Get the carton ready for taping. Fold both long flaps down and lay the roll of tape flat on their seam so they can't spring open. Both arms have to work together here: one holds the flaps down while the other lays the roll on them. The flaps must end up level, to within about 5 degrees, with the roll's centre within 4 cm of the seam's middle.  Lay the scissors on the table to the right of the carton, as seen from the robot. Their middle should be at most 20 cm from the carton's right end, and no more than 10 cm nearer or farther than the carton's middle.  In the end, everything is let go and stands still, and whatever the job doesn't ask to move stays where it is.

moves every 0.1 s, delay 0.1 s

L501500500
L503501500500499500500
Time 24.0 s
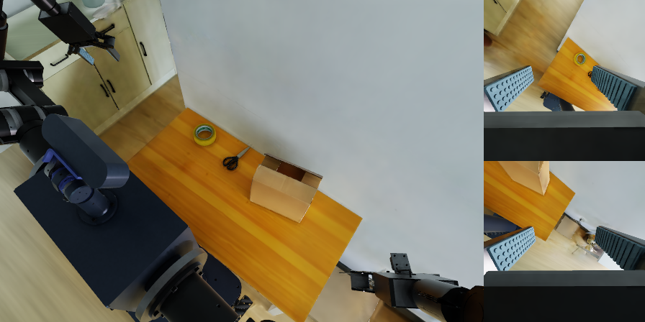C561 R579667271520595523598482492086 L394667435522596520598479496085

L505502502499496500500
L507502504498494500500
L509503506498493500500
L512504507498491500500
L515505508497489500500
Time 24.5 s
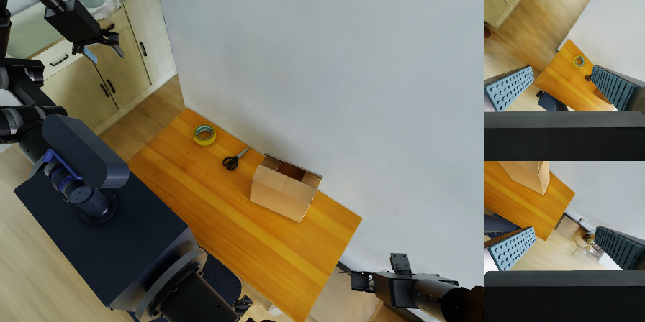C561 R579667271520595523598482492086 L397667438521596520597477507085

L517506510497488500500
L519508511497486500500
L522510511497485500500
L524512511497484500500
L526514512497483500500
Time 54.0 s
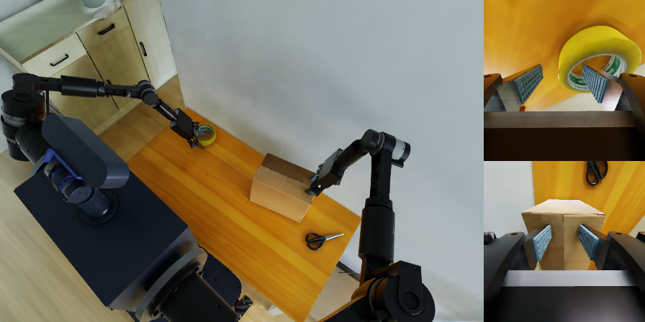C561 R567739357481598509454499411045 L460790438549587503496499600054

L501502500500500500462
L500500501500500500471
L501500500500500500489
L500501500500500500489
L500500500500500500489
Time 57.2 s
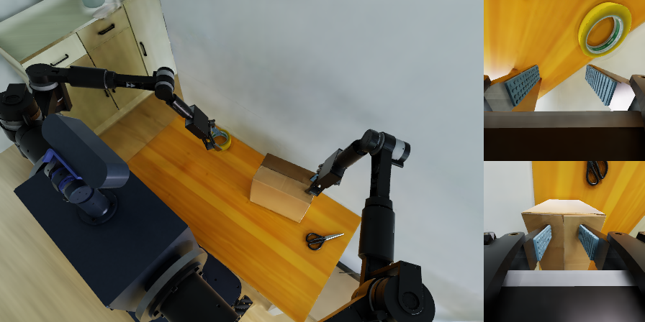C561 R567739357481598509454499411045 L482761418549587503496499600076

L494512504
L494512504
L494513504
L494513504
L495509503
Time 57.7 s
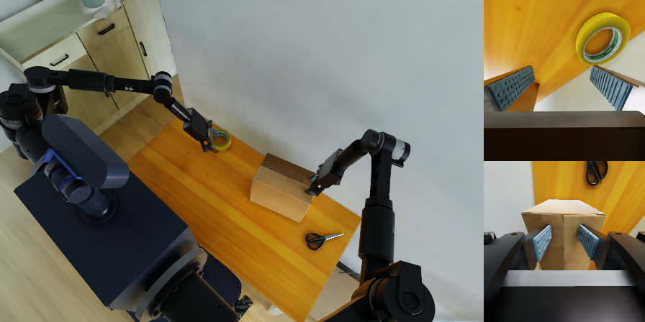C561 R567739357481598509454499411045 L479768420549587503496499600082

L495510503
L495511504
L495511504
L495510503
L495510503
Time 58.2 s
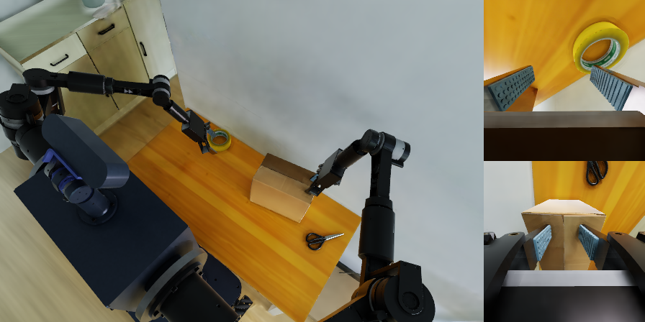C561 R567739357481598509454499411045 L476773422549587503496499600082

L496509503
L497507503
L497506502
L497506502
L497506502
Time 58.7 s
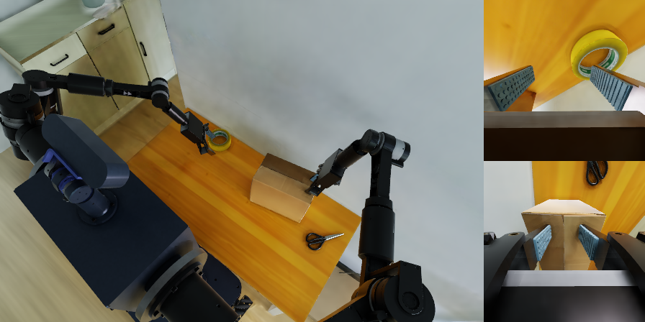C561 R567739357481598509454499411045 L474777424549587503496499600082

L498505502
L498504501
L498504501
L498504501
L498503501
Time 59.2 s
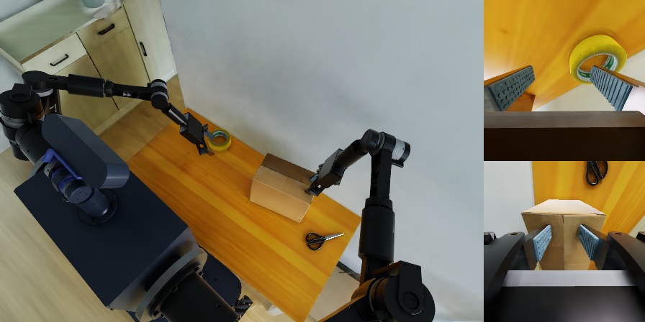C561 R567739357481598509454499411045 L473779424549587503496499600082

L499503501
L499503501
L499502501
L499502501
L499502501
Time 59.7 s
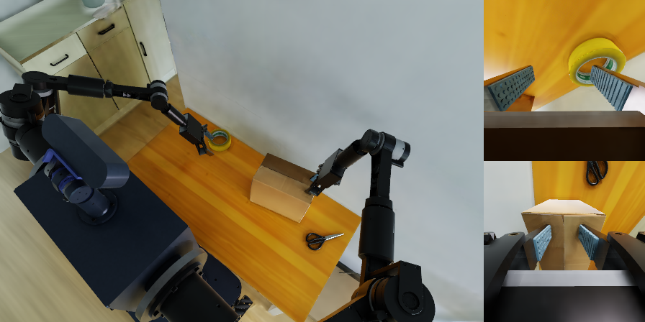C561 R567739357481598509454499411045 L472781425549587503496499600082

L499502500
L499502501
L499503501
L499502501
L499502501
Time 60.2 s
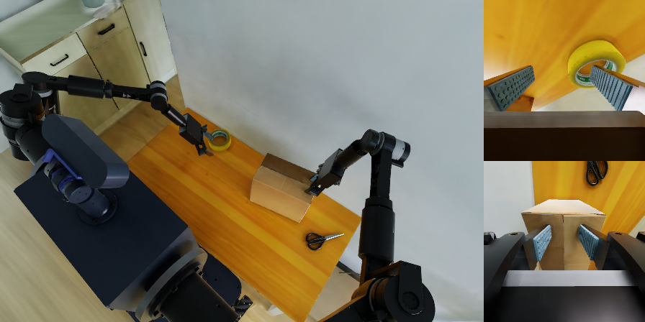C561 R567739357481598509454499411045 L472782425549587503496499600082

L499502501
L499502500
L499502500500501500500
hold
hold
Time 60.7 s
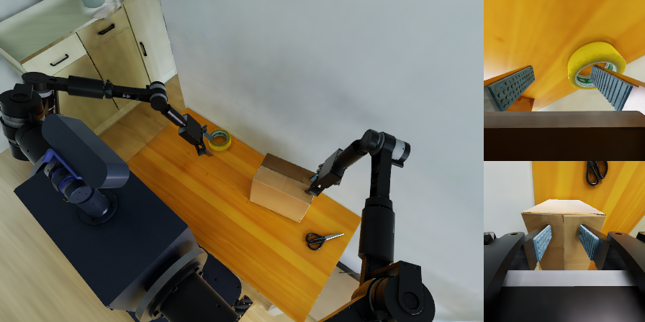C561 R567739357481598509454499411045 L471783426549587502497499600082

hold
hold
L505503503
L509505507
L510506508
L506504504
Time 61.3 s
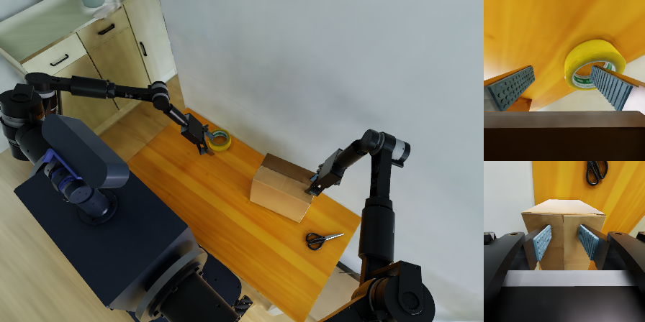C561 R567739357481598509454499411045 L473784428549587503497499600082

L506505503
L508507504
L506506503
L505506502500500500484
L506508502500500500484
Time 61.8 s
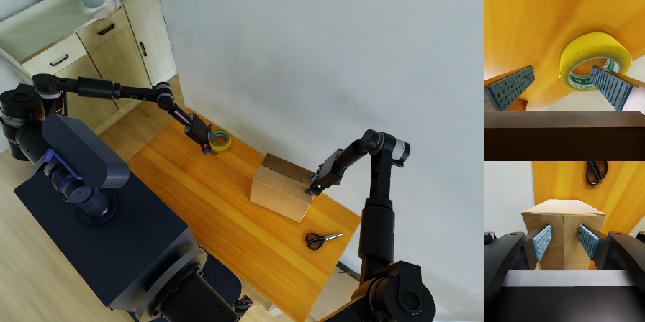C561 R567739357481598509454499411045 L476787430549587503497499600081

L505506501500500500488
L504506500500500500486
L504507500500500500488
L504507500500500500489
L502503500500500500460
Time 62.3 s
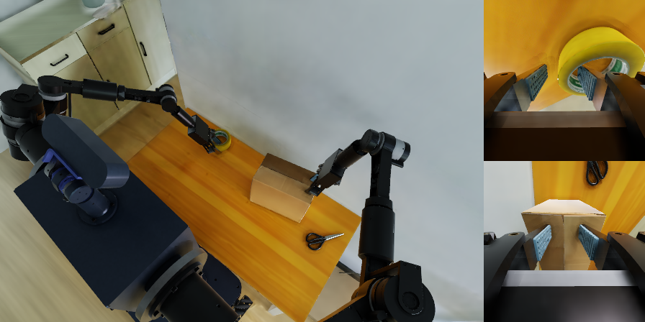C561 R567739357481598509454499411045 L479791430549587503496499600048

L500501500500500500460
L500500500500500500463
L500500500500500500481
L500500500500500500481
L500500500500500500481
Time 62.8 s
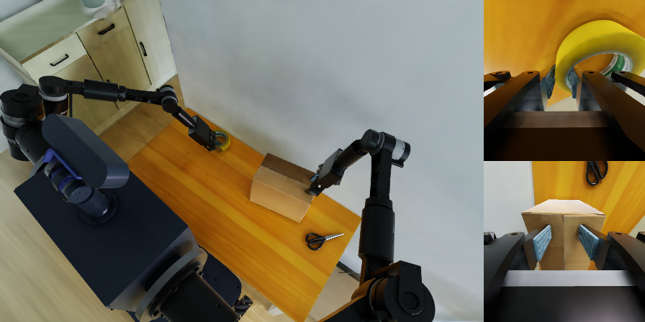C561 R567739357481598509454499411045 L479791430549587503497499600020

L500499500
L500497500
L500492500
L499488499
L500485500
L500484501
L500490501
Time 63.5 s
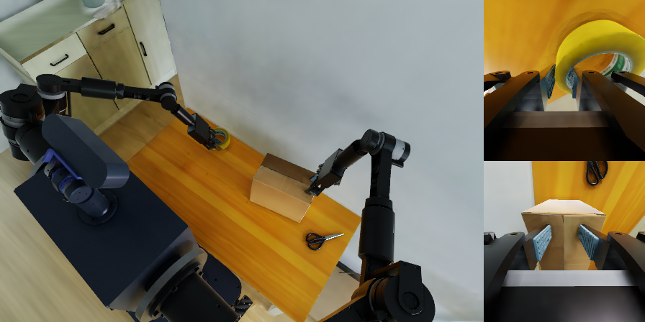C561 R567739357481598509454499411045 L479786430549587503497499600020

L500497500
hold
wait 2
L501490499
L502480498
L511471490
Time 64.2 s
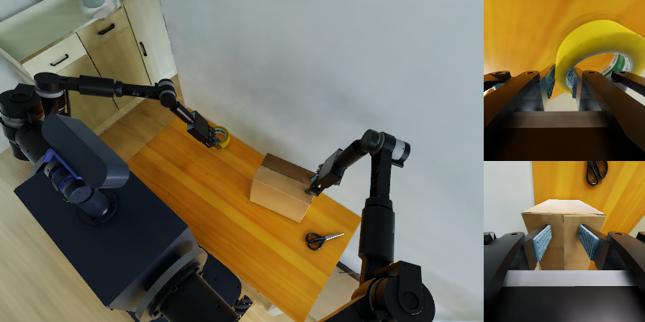C561 R567739357481598509454499411045 L479782430548587503497499600020

L519466481
L524463475
L526463474
L527462473
L527462472
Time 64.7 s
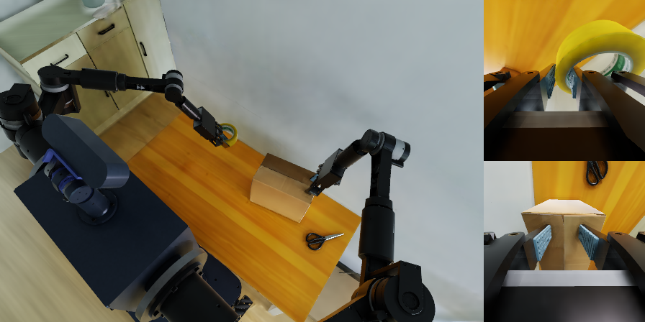C561 R567739357481598509454499411045 L490764419549587503495500600020

L527462472
L527462473
L527462472
L527462472
L526462472
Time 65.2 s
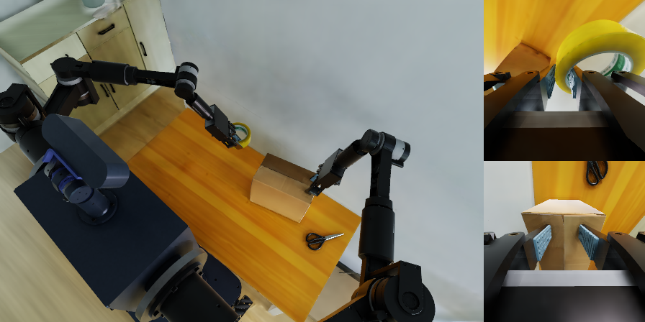C561 R567739357481598509454499411045 L505742403549587503496499600020

L526463472
L525465474
L524467475
L518475481
L512482486
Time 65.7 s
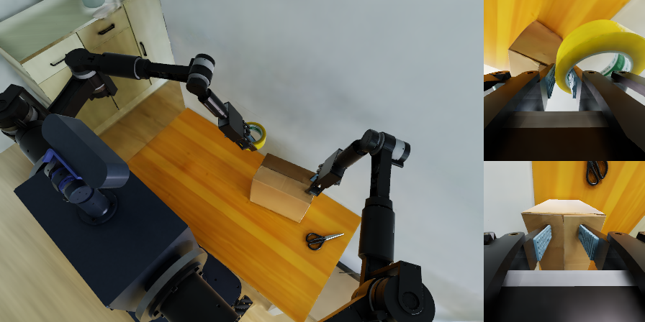C561 R567739357481598509454499411045 L516726391549587503496499600020

L506491494
L502497498
hold
hold
L504501498
L515504491
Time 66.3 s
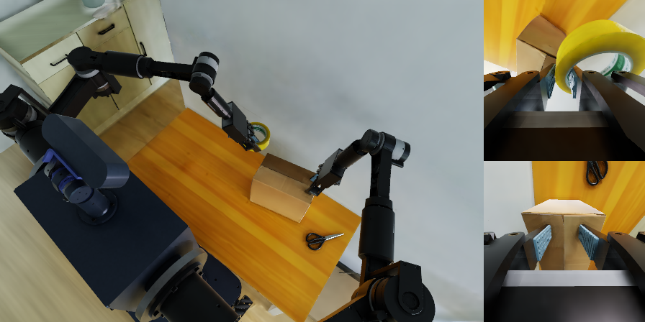C561 R567739357481598509454499411045 L519723389549587503496499600020

L528508481
L538511470
L542514460
L541515453
L536514449
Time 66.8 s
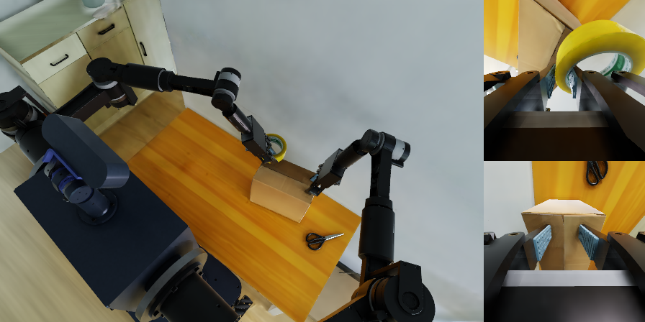C561 R567739357481598509454499411045 L536728376549587503496499600020

L529512451
L521510459
L512506474
L504502489
hold
